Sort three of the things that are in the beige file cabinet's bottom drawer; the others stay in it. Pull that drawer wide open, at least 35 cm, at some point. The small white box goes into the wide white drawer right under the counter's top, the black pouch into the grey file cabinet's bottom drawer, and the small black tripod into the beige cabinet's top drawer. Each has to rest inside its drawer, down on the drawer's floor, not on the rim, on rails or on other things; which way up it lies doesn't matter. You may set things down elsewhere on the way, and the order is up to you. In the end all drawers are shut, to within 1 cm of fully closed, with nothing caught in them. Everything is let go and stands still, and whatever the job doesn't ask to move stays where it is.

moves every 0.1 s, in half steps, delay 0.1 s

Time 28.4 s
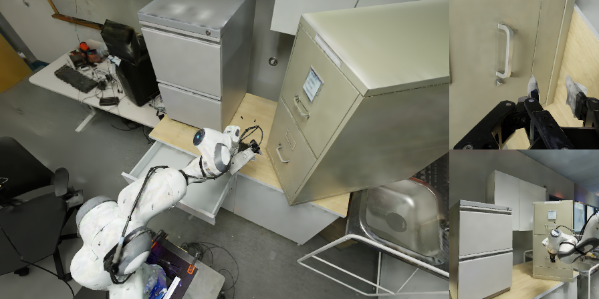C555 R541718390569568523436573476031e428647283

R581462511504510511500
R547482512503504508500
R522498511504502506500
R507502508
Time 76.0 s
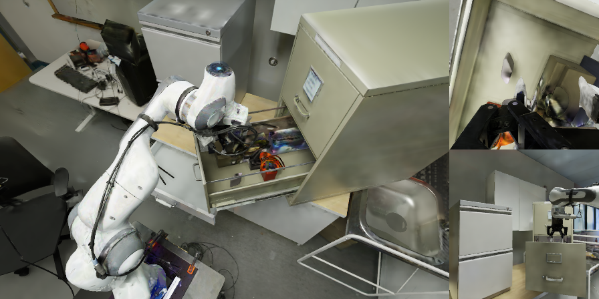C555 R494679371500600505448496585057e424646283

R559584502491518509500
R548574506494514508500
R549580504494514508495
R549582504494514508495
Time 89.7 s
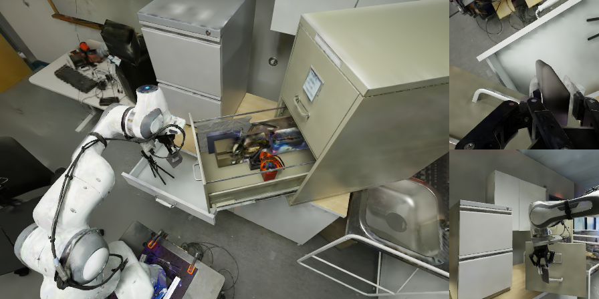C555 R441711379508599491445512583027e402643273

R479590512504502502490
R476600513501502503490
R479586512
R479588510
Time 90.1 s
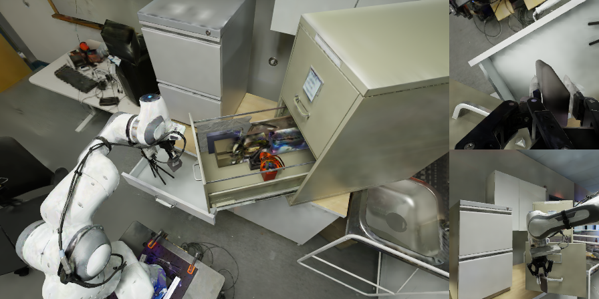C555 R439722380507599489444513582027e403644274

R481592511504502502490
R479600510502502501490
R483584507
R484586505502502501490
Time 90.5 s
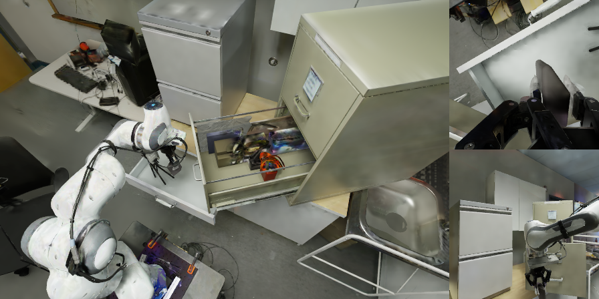C555 R436734381505599488443513581027e405644277

R486590506
R486600506503500499490
R487584503
R488588501
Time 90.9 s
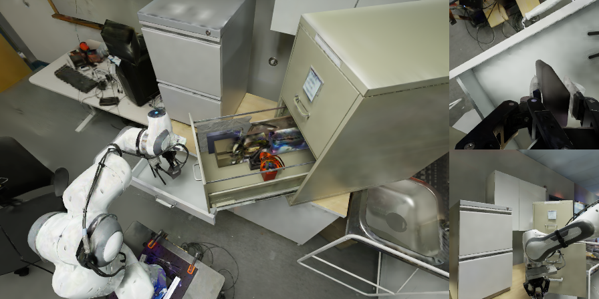C555 R434746382503599487441512580027e408644280

R488592501501502498490
R487600500501500498490
R487584498
R489588499503502499490
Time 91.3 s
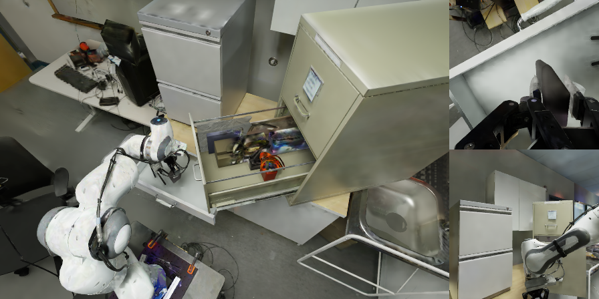C555 R432758383503599486440512579027e411645284

R490592497504502500490
R491602496504502502490
R492586494
R496588489502502501490
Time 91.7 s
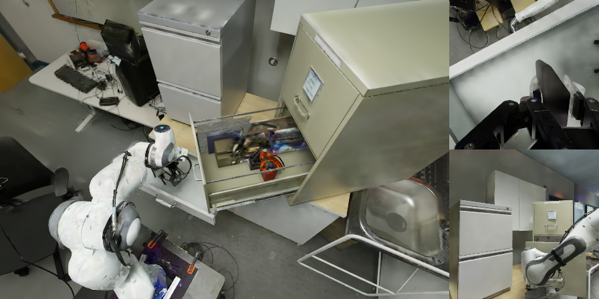C555 R431770383500599486439511579027e416646289

R499592488504502502490
R505600485
R505584485504502502490
R509582482
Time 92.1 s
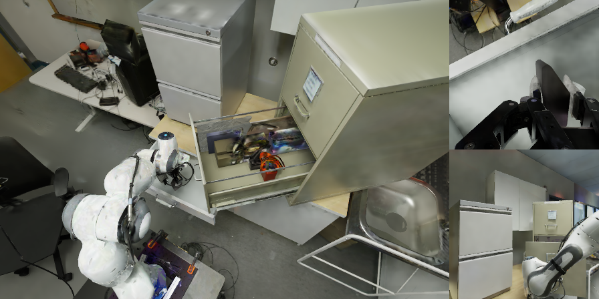C555 R430782382498599486438509578027e421648294

R511574483504502502490
R512570484
R512564486504504500490
R509556487
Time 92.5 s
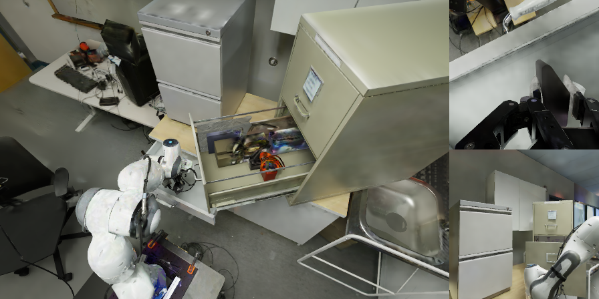C555 R431791381496599487437508578027e426651298

R506546487504504500490e503508517
R505532489e496504509
R504528488
R498524490
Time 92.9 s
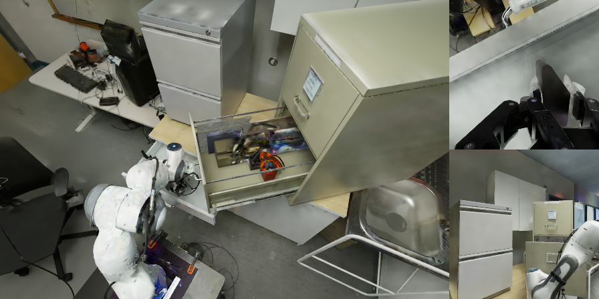C555 R433797381494599487438507578027e429653301

R498524490
R499526488504500500490
R500528487
R502524487
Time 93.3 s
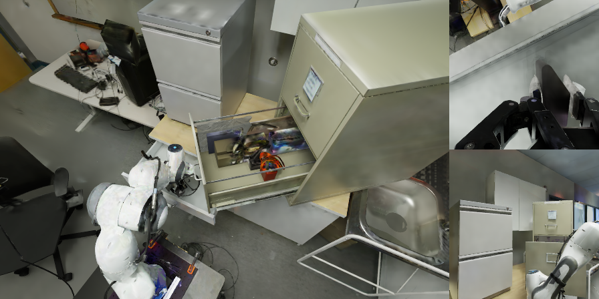C555 R433800381493599488439506579027e430653303

R502520487
R502514487
R502510487
R502508487
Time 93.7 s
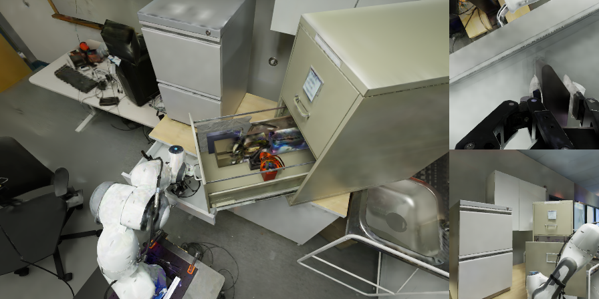C555 R432801381492599488439505579027e431654304

R504508488
R502506487
R501502489
R501496494
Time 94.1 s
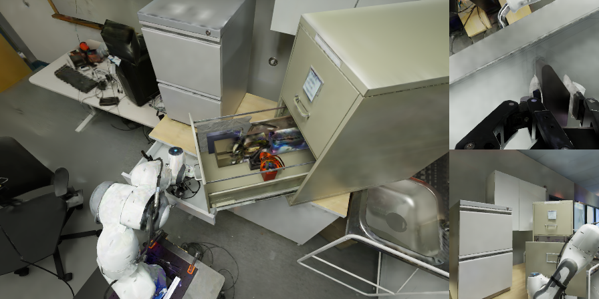C555 R432803380493599489439505579027e431654304

R502492496
R502492496
R504492497
R504494497
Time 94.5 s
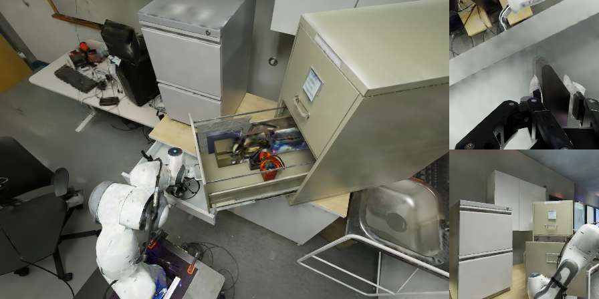C555 R432803379494599489438505579027e430654304

R501496498
hold
hold
hold
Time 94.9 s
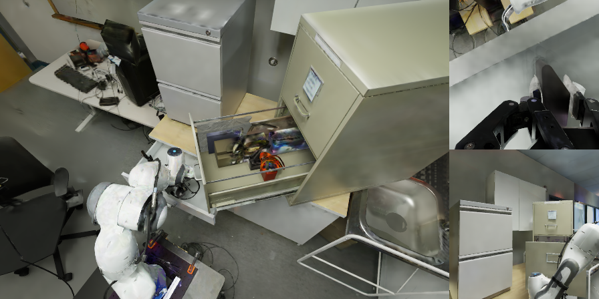C555 R433802379494599489438505579027e430653303

hold
R500500500499500502521
R500500500499500502521
R500500500499500502521
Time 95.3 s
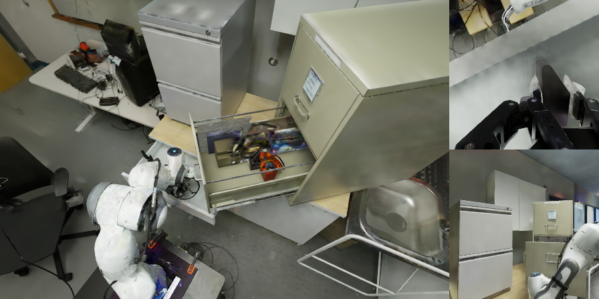C555 R433802379494599489438505578030e430653303

R500500500500502500515
R500500500500502500507
hold
hold
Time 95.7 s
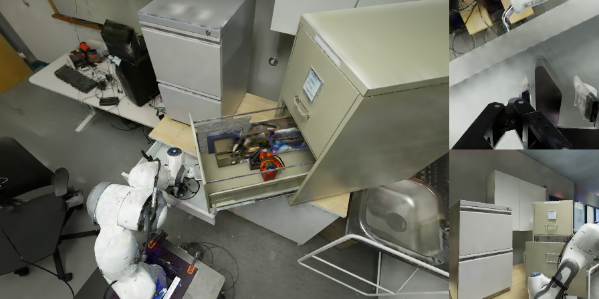C555 R433802379494599489438505578048e429653303

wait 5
R500466504
R502432510
R505394513
R504366515499498497500
R503348517498498495500
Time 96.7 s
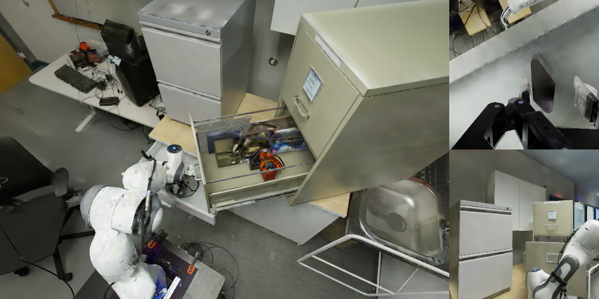C555 R433794381494599490440504580048e426651299

R501338516499500493500
R501336512500502491500
R504336506500502491500
R509338500502504492500
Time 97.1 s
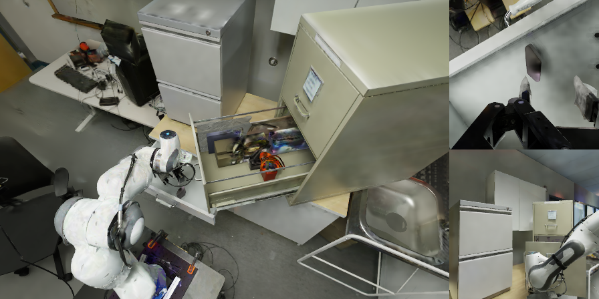C555 R434771384498600491442506581048e416646288

R513338497502506492500
R516340495504506493505
R521340493504506493505
R527342491504508496505
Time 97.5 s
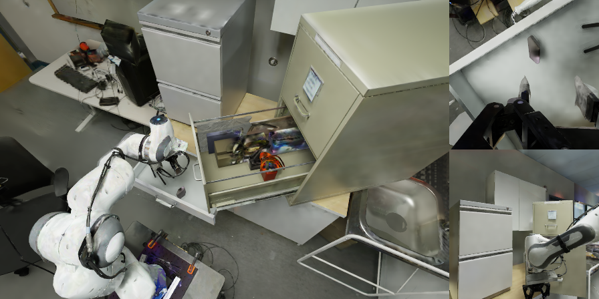C555 R435747384503600494445507583051e408644278

R528342489504508496500
R532344489504508497500
R535344488505508498500
R539346488505508498500
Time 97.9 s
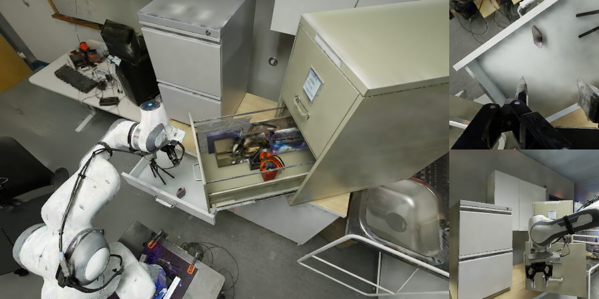C555 R438724383507600498450505586054e402643271

R544348488507506499500
R546348487506506501500
R550350489506506501500
R553350488506506501505
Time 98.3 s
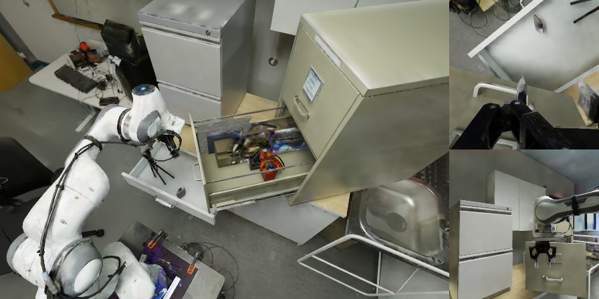C555 R443700380510600503455502589054e400644267

R555352487508506502505
R564354487508506502506
R573358487508506502500
R587388496507504504500
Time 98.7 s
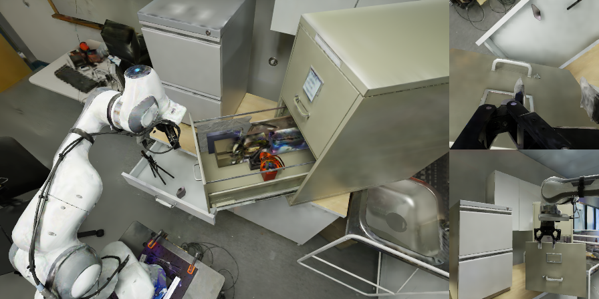C555 R450678377511599509459497591060e401643267

R598418506504504504500
R606444512504504506500
R586472516
R589496519499500506500
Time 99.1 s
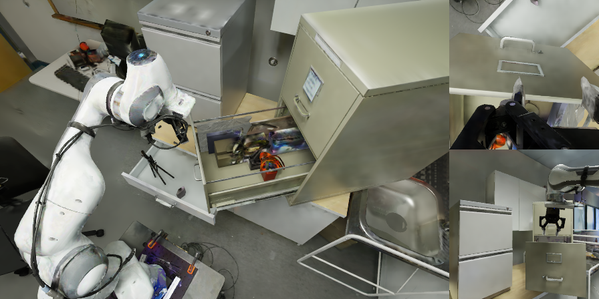C555 R460664375512598514462491592061e405643270

R595512520499500506500
R605522518499502506500
R591520518
R591530523502502505500
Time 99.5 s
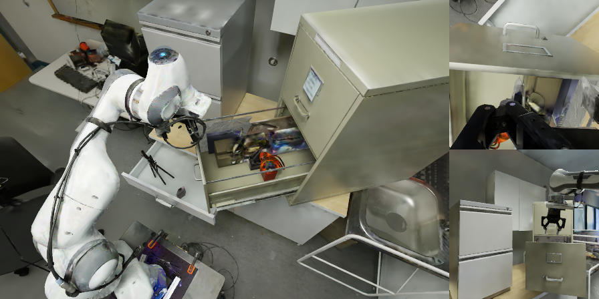C555 R471664375509599514465490593061e410643274

R591540527504502504500
R598550528504502504500
R582544523504500504500
R583554521504500506506
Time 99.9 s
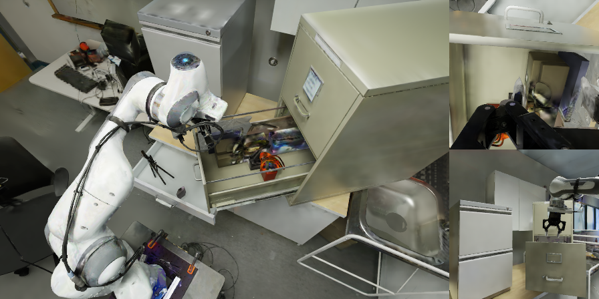C555 R481669377508598516467488594061e415643277

R583560521504500506506
R589568519504502506505
R576560517504502506500
R576566517504502506500
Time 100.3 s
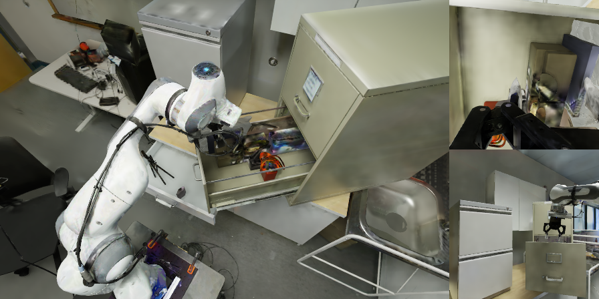C555 R491675379506598517469485594068e419644279

R579568517504500506500
R583576516504502506500
R571564515
R573568514504500504500
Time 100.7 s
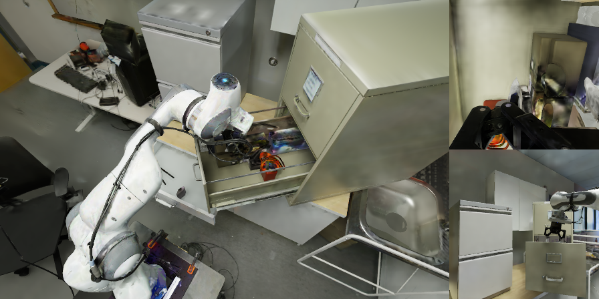C555 R500683380503598519471483594068e423645281

R575572515504500504500
R582578514504502504500
R571568510
R573572511504502504500
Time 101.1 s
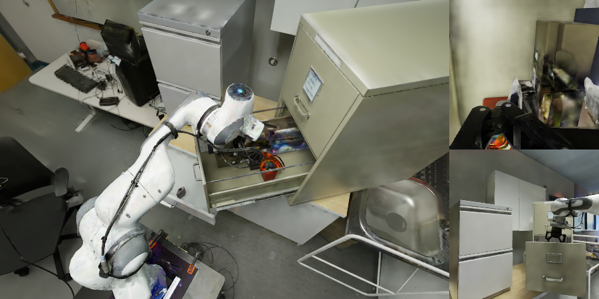C555 R509691381502598520474481595068e428646283

R572572513504502504500
R571572510504502504500
R569570509504500504500
R560564509504500504505
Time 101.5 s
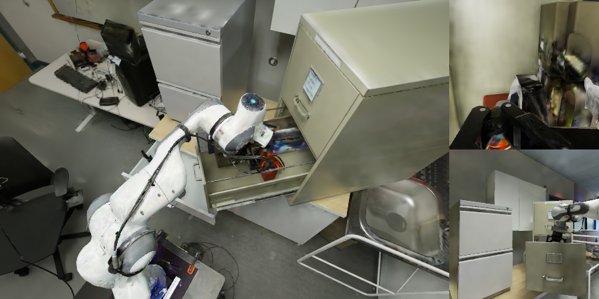C555 R517699382500598522476479595068e432648285

R554556509504500502505
R545548509
R539540508504498502500
R533536505
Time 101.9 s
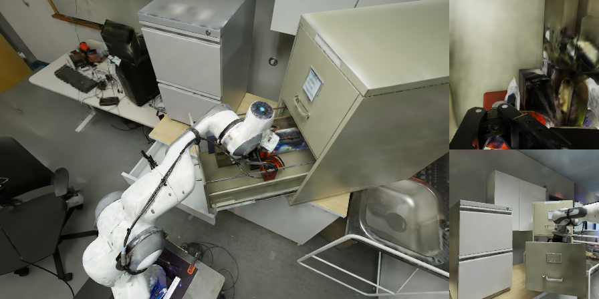C555 R522704382499597524478477595073e436649287

R533534505
R534534503
R533534505502500501500
R532534507
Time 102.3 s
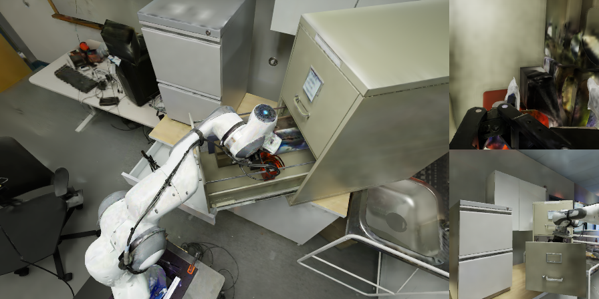C555 R524707382499597524478476595073e437650287

R528530507
R524526505
R522522506
R520520505
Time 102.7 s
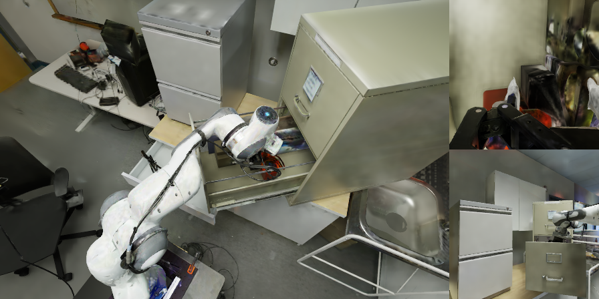C555 R526708382499597525478476595073e438650288

R518518504
R513512504
R507504504
R503498504
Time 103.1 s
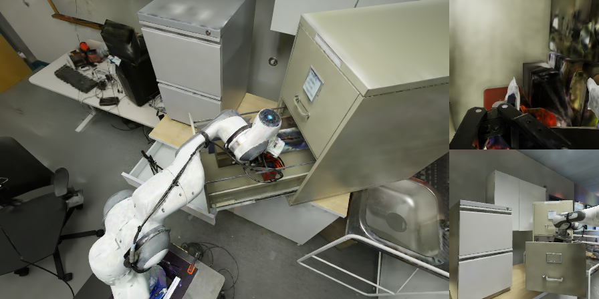C555 R528711382498597525478475594073e439651289

R498494504
R496494503
R496496503
hold
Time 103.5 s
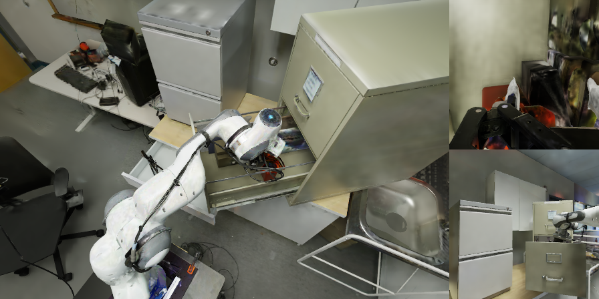C555 R528711383499597525478475594073e440651289

hold
R497502496
R497502496
R497502496
R497502496
R502524496501500498500
R505546498501502494500
R511564501503502490500
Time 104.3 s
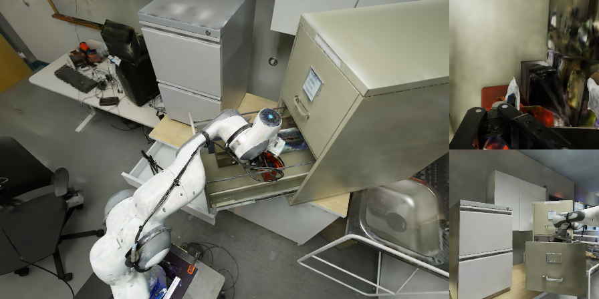C555 R528711383499597525478475594073e440651289

R511576501503502486500
R506572496502500487500
R502562492500500491500
R499546488499498493500
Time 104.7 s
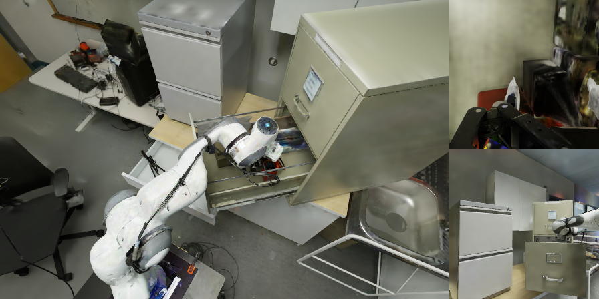C555 R530721385502596527479474594073e440651289

R501536489499498493500
R500526491499498493500
R501520494499498493500
R500514500499498493500
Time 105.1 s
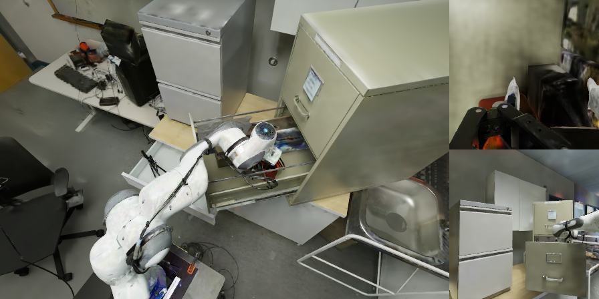C555 R530727385502596527478474594073e440651289

R500510504499498493500
R499508511499498493500
R499510515499500493500
R502512514499500493500
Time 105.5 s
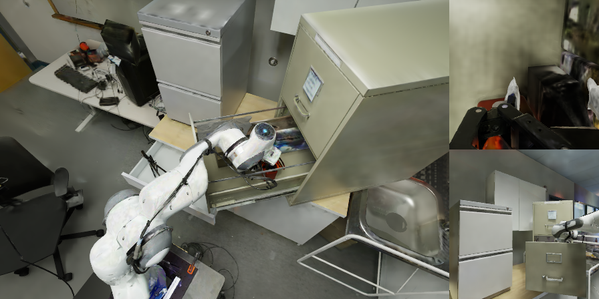C555 R530728385502596527478474594073e440651289

R503514513499500493500
R506518510
R507524508
R509528509
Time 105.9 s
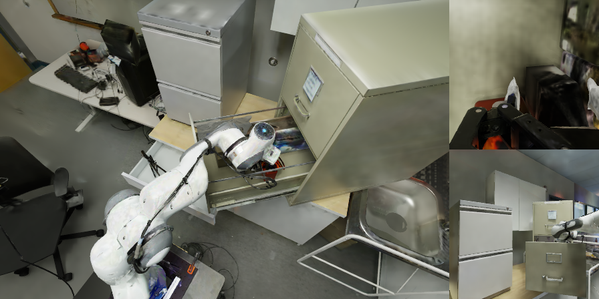C555 R530728386503596527477474594073e440652289

R512530508
R510524507
R509522504
R510522503
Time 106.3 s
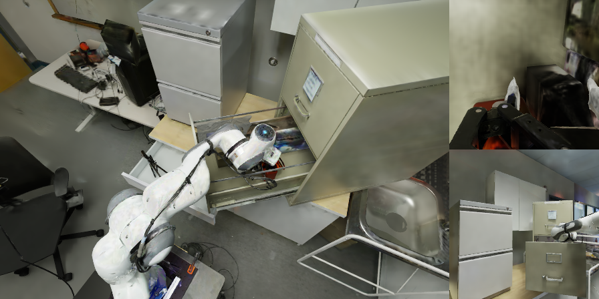C555 R531731386503596527478474594073e441652290

R510520503
R508518502
R508516502
R506514501
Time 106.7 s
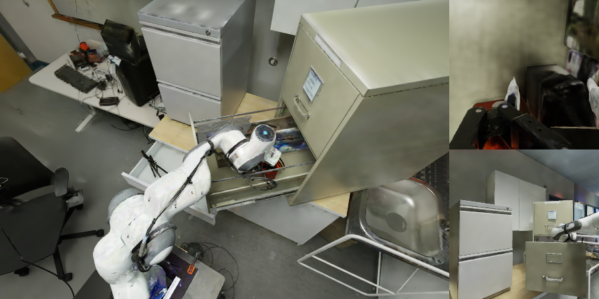C555 R532732387503596527478474594073e442653290

R506512501
R507512499
R504510500
R501508498
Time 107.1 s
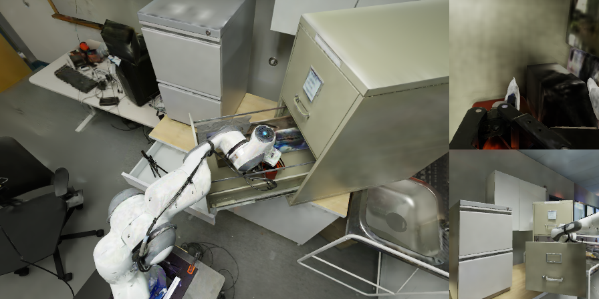C555 R532733387504596527478475594072e442653290

R498506499
R496504498
R496504498
R495504497
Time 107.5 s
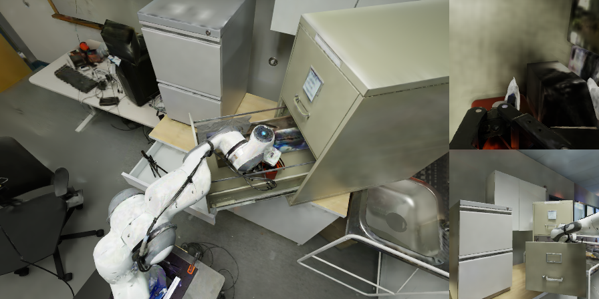C555 R533733387505596527477475594073e442653290

R495504497
R495504497
R495504497
R495504497
R495504497
R496508498499500502476
